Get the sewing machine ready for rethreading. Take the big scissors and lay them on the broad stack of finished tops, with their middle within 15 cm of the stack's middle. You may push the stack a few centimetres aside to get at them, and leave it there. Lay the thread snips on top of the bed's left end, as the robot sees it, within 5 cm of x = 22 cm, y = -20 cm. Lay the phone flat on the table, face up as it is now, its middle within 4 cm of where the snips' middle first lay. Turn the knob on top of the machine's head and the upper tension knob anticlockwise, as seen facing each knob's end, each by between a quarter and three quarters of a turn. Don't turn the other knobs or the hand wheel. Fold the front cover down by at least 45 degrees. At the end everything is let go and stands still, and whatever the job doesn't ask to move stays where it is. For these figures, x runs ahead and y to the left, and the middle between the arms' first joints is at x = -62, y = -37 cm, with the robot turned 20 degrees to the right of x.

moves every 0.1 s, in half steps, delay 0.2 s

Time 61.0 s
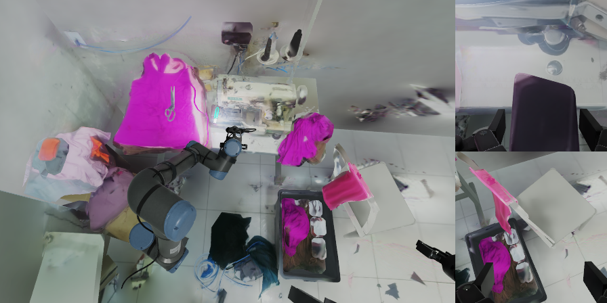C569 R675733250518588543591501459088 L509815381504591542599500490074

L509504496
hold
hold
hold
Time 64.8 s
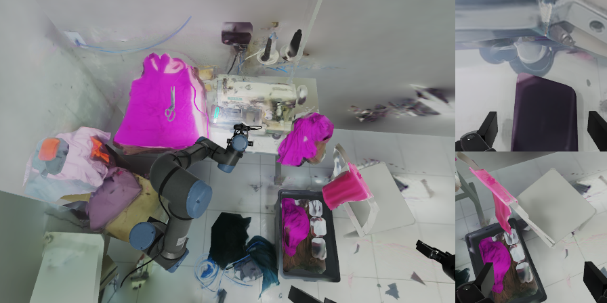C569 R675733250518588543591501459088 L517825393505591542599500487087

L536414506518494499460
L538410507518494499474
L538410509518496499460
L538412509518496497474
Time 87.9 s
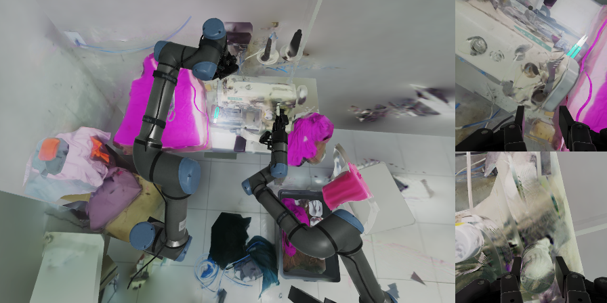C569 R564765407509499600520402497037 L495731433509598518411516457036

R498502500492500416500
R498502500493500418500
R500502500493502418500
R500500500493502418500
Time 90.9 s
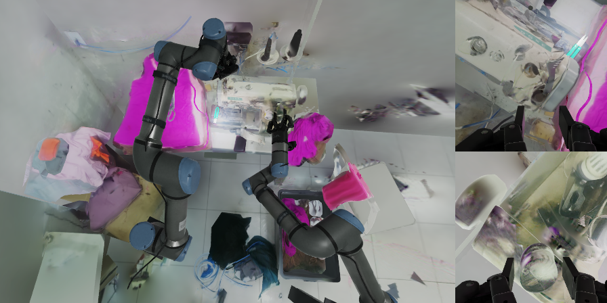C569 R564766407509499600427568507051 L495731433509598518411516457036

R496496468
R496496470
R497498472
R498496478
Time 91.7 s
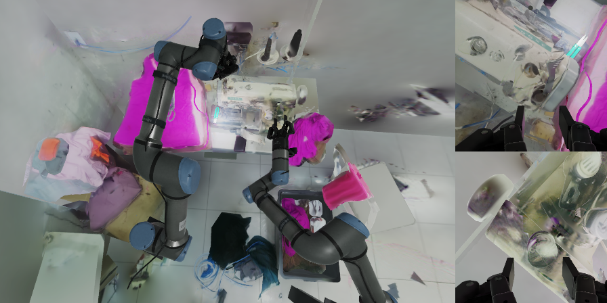C569 R563762396509499600427568507051 L495731433509598518411516457036

hold
hold
R498504500
hold
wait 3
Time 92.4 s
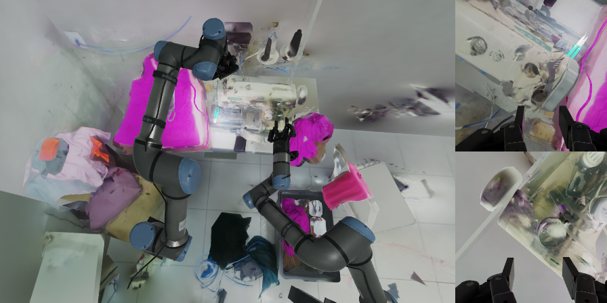C569 R562758392509499600427568507051 L495731433509598518411516457036

hold
hold
hold
hold
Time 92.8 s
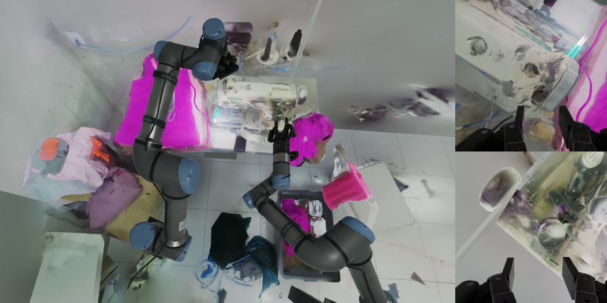C569 R562759392509499600427568507051 L495731433509598518411516457036

hold
hold
hold
hold
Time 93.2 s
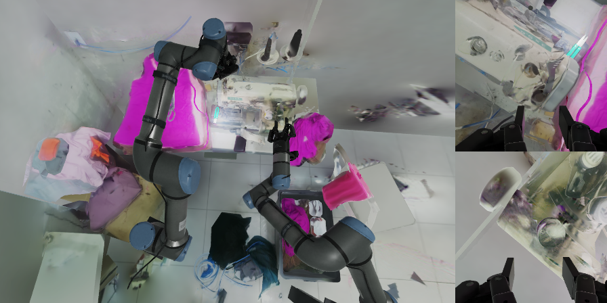C569 R562759392509499600427568507051 L495731433509598518411516457036

hold
hold
hold
hold
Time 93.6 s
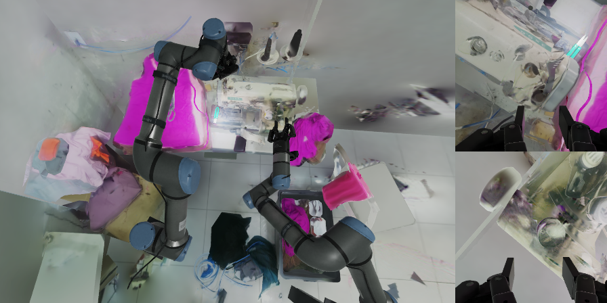C569 R562759392509499600427568507051 L495731433509598518411516457036

done
